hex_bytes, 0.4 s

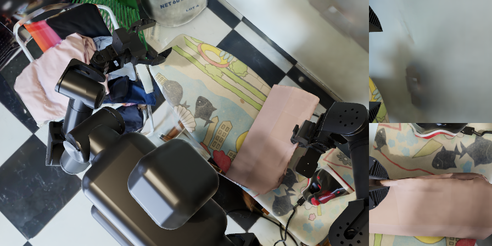R 358 1083 126, -1 100 -1, -88 0 47, 9. L -54 1028 456, 83 24 50, 51 4 -86, 94. Camera 1221, 0 99 17, 100 0 0

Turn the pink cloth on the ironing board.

7F986D7217FD7F87FEFFF800800800800800800000
